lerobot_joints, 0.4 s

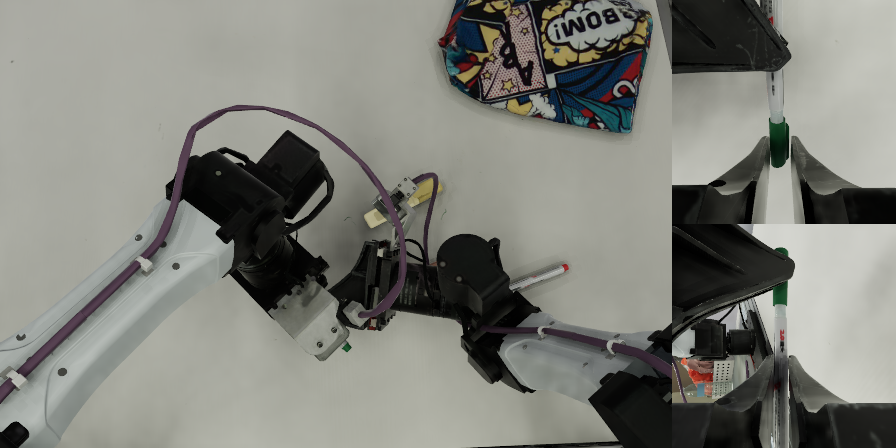R joints 35 105 29 57 -40 60, 230 21 85, 22 95 -23, 25 -28 -93, 9. L joints -38 110 88 -72 15 99, 267 75 89, -22 -17 -96, -67 74 2, 13. Camera 143 0 758, 27 -1 -96, -4 -100 -1
{"right_j1.pos": 35.0, "right_j2.pos": 104.6, "right_j3.pos": 29.2, "right_j4.pos": 57.0, "right_j5.pos": -39.8, "right_j6.pos": 59.8, "right_grip.pos": 11, "left_j1.pos": -38.4, "left_j2.pos": 109.8, "left_j3.pos": 88.2, "left_j4.pos": -72.3, "left_j5.pos": 15.4, "left_j6.pos": 99.2, "left_grip.pos": 15}

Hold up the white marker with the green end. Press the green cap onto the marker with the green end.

{"right_j1.pos": 34.8, "right_j2.pos": 104.3, "right_j3.pos": 30.0, "right_j4.pos": 58.7, "right_j5.pos": -37.3, "right_j6.pos": 59.9, "right_grip.pos": 0, "left_j1.pos": -40.9, "left_j2.pos": 108.1, "left_j3.pos": 86.0, "left_j4.pos": -71.0, "left_j5.pos": 19.2, "left_j6.pos": 95.8, "left_grip.pos": 0}
